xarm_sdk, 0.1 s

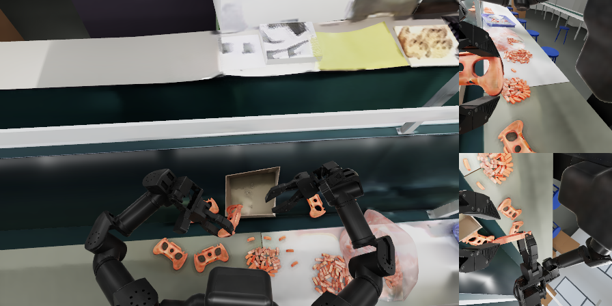R 385 -124 277, -43 80 -43, 56 60 57, 44. L 286 37 215, -34 -72 -61, 0 64 -76, 68. Camera 61 22 1287, 46 2 -89, 7 -100 1
right.set_servo_cartesian([385.5, -124.2, 276.9, 126.8, -44.5, -179.5])
right.set_gripper_position(350)
left.set_servo_cartesian([285.6, 37.0, 214.9, -128.5, -12.6, 164.3])
left.set_gripper_position(539)

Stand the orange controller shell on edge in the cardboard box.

right.set_servo_cartesian([379.6, -112.1, 274.5, 128.3, -43.3, -178.0])
left.set_servo_cartesian([275.3, 16.8, 226.8, -124.8, -9.1, 155.6])
left.set_gripper_position(392)
